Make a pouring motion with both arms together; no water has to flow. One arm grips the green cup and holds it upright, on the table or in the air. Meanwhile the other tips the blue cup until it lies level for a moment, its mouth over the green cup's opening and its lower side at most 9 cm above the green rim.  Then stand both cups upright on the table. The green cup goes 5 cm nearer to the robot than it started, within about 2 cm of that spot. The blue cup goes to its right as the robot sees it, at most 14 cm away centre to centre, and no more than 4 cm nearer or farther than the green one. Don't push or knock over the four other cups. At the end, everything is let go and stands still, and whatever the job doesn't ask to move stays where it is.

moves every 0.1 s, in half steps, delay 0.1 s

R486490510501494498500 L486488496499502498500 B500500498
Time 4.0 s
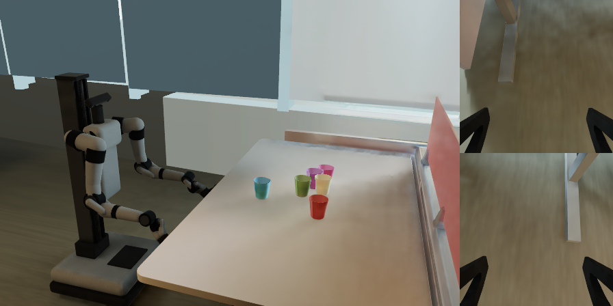C520 R445774652565569467473480406089e337718694 L487772782573567489469517406089e372718808

R472482523503490495500 L472480492497504497500
R446464544503478491500 L450458486494510494500
R422460559505470490500 L427448481494514494500
R421442568509462487500 L420426466488518489500
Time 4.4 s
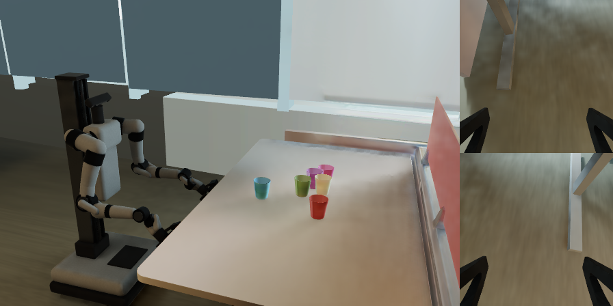C520 R441764657573563474482481403089e326718692 L483762780577562484467516407089e366720811

R429430568509456483500 L423416453486520488500
R463412570510450478500 L441404443483522486500
R483406568513448479500 L457396434483522486500
R500400563517448480500 L468388428483522486500
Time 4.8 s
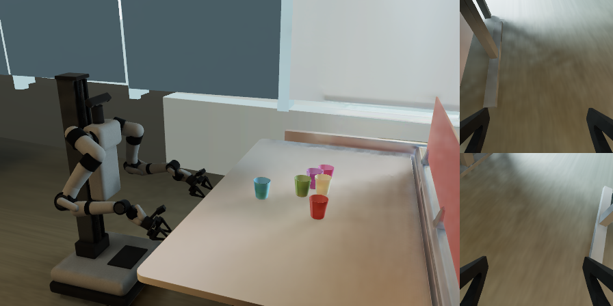C520 R431748670585553503511488401089e306715687 L470742770580551467456510411089e355721818

R510392560516448478500 L471382425481524485500
R512400559519450480500 L473392427481522487500
R512400553519454481500 L478394434481520487500
R511410543517462486500 L481408439482518489500
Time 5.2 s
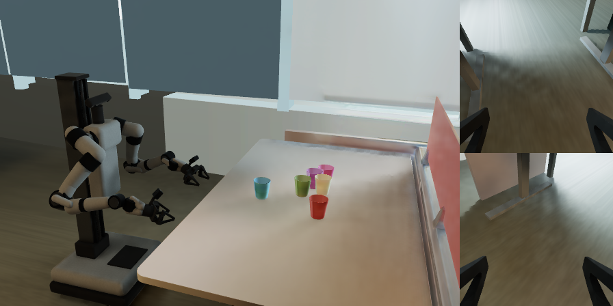C520 R432727681584537539544495410089e304711680 L465719756579536450445505417089e355721819

R509424535515468489500 L484418448484514490500
R505450524512478492500 L486446460490510495500e546468547
R504468513507484496500e512484479 L496460480498506494500
R502486506504492499500e505486484 L500484492
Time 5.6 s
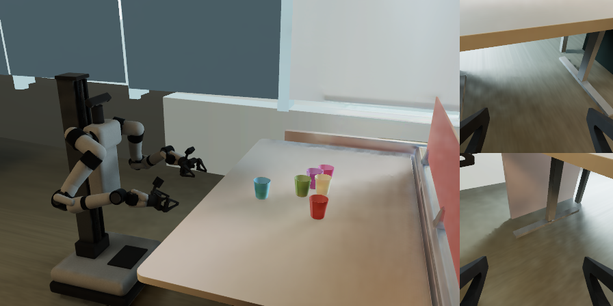C520 R434713688577527558561498420089e308708676 L462704747576526440438500422089e362717823

R501496502 L498496494
R497502505 L499500498
R497504505
R497504503
R497504503
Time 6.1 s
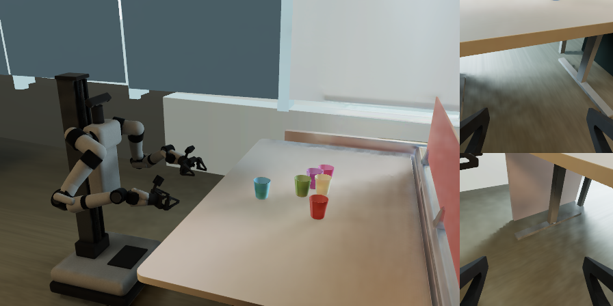C520 R434711688576526559562498422089e309707674 L462703746575526440437500422089e363716824

R499504502
R499504502
hold
hold
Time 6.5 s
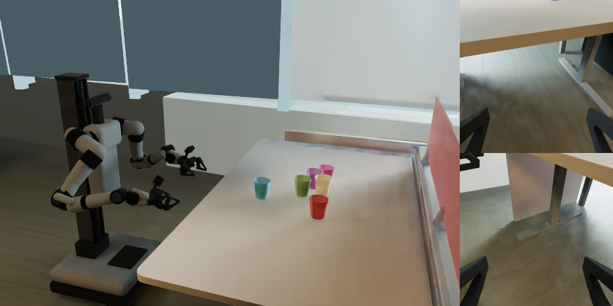C520 R434712688576526560562498422089e309706674 L462703746575526439437500422089e364716824

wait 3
R500486500e500486500 L500486500e498486501
R500472500e500472500 L500472500e498472501
R501462498e501460502 L502462499e491466492
R501452498e501452504 L500460500e483460486
R501450498e501452504 L498458499e489456491
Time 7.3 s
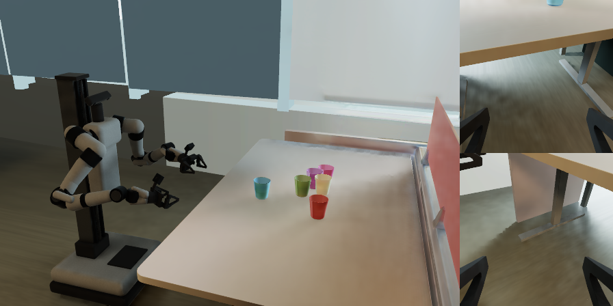C520 R434707689575526561563500422089e309702674 L462698746576525440438501422089e365711826

R501454498e501456502 L498458499e495456497
R501454498e501456504 L501458502e491460492
R503452497e501450504 L501456502e486458488
R501452498e501452502 L500456500e491458490
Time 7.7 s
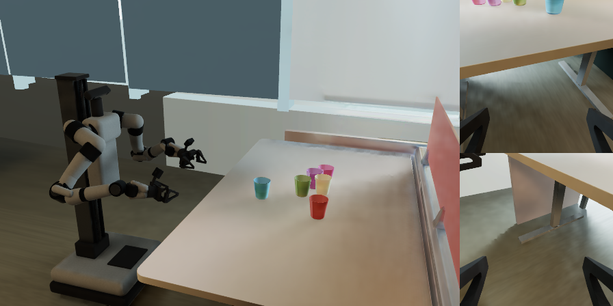C520 R434701688575526561563500422089e309696674 L462692746575526440437501422089e365705826

R502454499e501456502 L500456500e496458495
R502454499e501456504 L502456501e491460492
R504450499e501452504 L502456501e488458487
R501452498e501452504 L500456500e491458492
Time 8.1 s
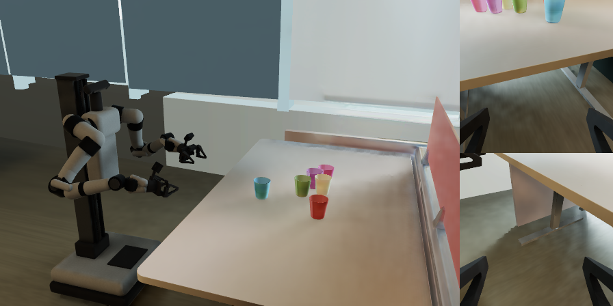C520 R434694688575526561563500422089e309689674 L462685746575526439437500422089e365698826

R502454499e501454504 L501460502e489458491
R503450497e502450506 L501458502e486458488
R503450497e501452504 L498458501e489456491
R502452499e501456502 L500456500e494456495
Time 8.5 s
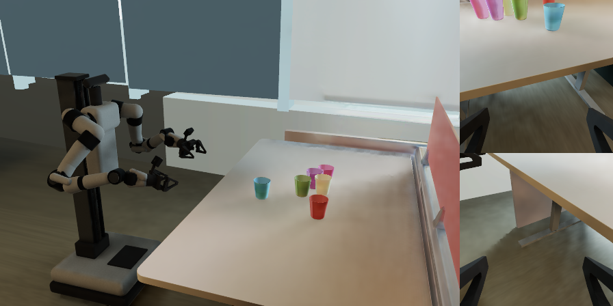C520 R434687688575526561563500422089e309682674 L462678746575526439437500422089e364691825

R502454499e501456504 L501458502e491460490
R502450499e501450504 L501458502e485460486
R503450497e501452502 L500458500e488458489
R501468498e501470502 L500470500e494472494
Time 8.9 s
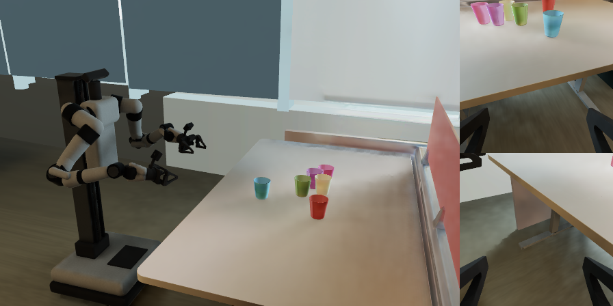C520 R434680688575526561563500422089e309675674 L462671746575526439437500422089e364684826

R502484499e501484504 L501486502e491488490
R504490499e502490506 Le483498484
R504490499e502490506 Le480502481
R502490499e502490506 Le479504479
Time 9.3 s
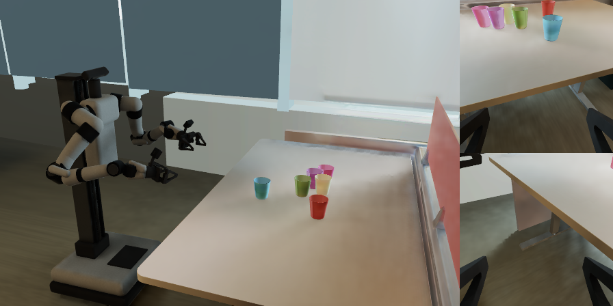C520 R434678689575526561563500423089e309673674 L462668746575526439437500422089e366681827

R504490499 Le479504479
R503492497 Le479504479
R501494498e502490506 Le479502479
R501496498 Le479504479
Le479502479
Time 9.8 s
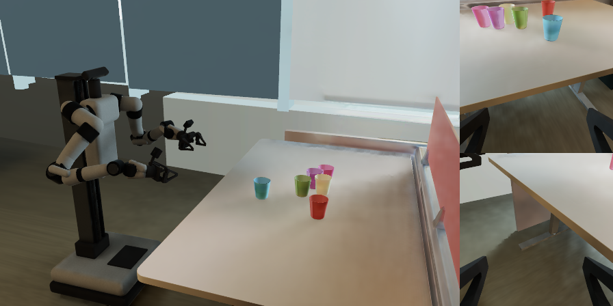C520 R434678688575526560563499422089e309673673 L462668746575526439437500422089e367681827

Le479502479
Le479502479
B505500500
B510499500
B514498500
B518498500
B518497500
B519497500
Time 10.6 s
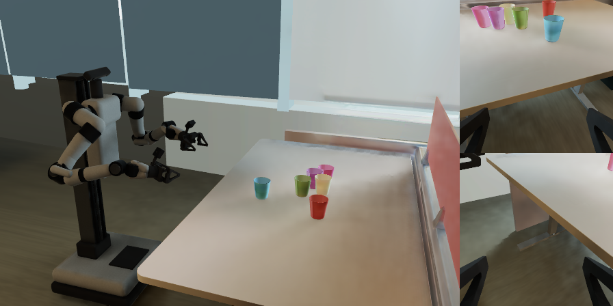C520 R437678687575526560563499422089e312673672 L465668745575526439437500422089e369681826

B519497500
B519497500
B519497500
B519497500
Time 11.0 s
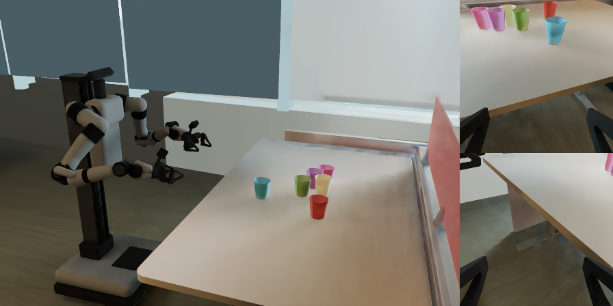C520 R442678685575526560563499422089e317673670 L469668743575526439437500422089e374681824

B519497500
B519497500
B519497500
B519496500
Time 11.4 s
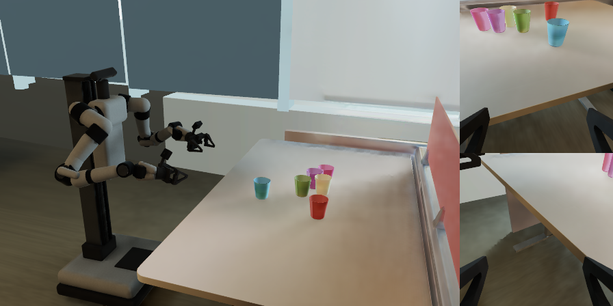C520 R446678683575526560563499422089e321673668 L474668741575526439437500422089e378681822

B519496500
B519496500
B519497500
B519497500
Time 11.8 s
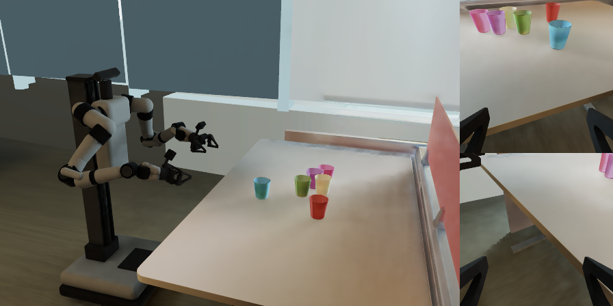C520 R451677681575526560563499422089e326673666 L478668738575526439437500422089e383681820

B519497500
B519497500
B519497500
B519497500
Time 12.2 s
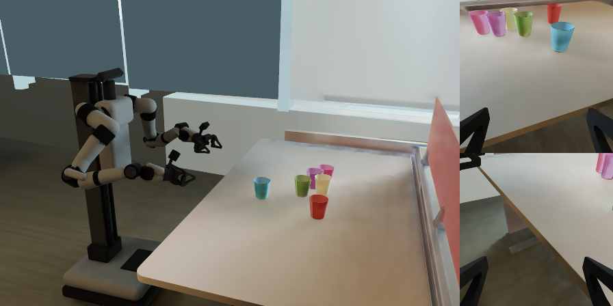C520 R455677679575526560563499422089e330673664 L483668736575526439437500422089e387681818

B519497500
B519497500
B519497500
B519497500
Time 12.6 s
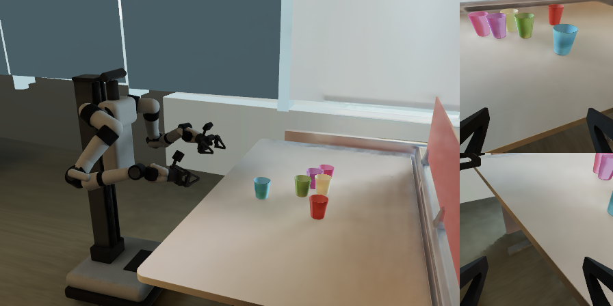C520 R461677677575526560563499422089e335673662 L488668734575526439437500422089e393681815

B519496500
B519496500
B519496500
B519497500
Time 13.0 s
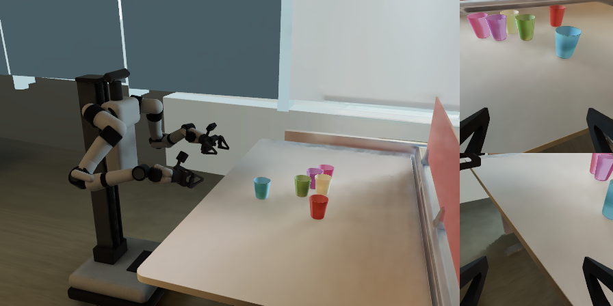C520 R465677675575526560563499422089e340673660 L492668732575526439437500422089e397681813

B519497500
B519497500
B519497500
B519497500
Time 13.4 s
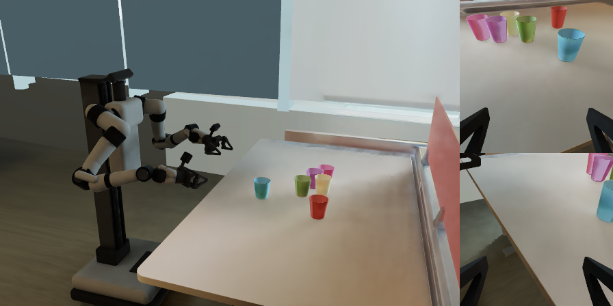C520 R469677673575526560563499422089e344673658 L497668730575526439437500422089e401681811

B519497500
B519497500
B519497500
B519497500
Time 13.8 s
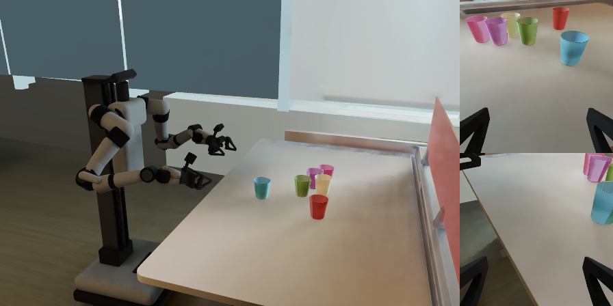C520 R474677670575526560563499422089e349673656 L501668728575526439437500422089e406681809

B519497500
B519497500
B519496500
B519496500
